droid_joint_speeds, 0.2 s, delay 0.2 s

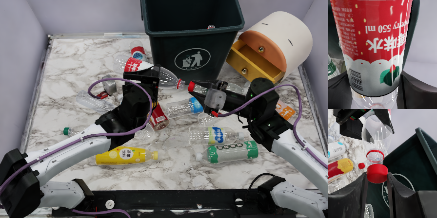R joints 29 59 42 15 -38 -47, 274 -58 301, 39 92 -3, 66 -26 70, 29. L joints -50 72 51 7 -45 -97, 333 61 288, 98 -6 -17, 17 -8 98, 53. Camera -168 36 974, 48 0 -87, -1 -100 0

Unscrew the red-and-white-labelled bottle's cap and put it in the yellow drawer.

[0.00, 0.00, 0.05, -0.09, 0.11, 0.08, 0.85, 0.00, 0.00, 0.00, 0.00, 0.00, 0.00, 0.58]
